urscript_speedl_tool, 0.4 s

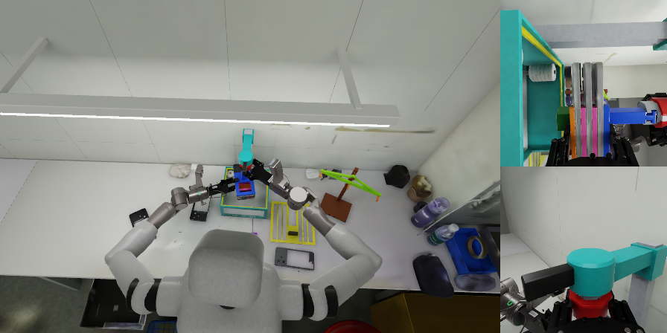R -6 939 660, -79 -1 61, 61 0 79, 46. L -49 1070 644, 94 0 33, 0 -100 0, 50. Camera 1235, 1 82 57, 100 -1 0

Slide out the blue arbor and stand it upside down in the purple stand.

speedl(in_tool([0.000, 0.000, 0.000, 0.00, 0.00, 0.00]), a=5) # right
rq_move(255) # right
speedl(in_tool([-0.010, 0.003, -0.076, -0.01, -0.03, -0.03]), a=5) # left
rq_move(226) # left
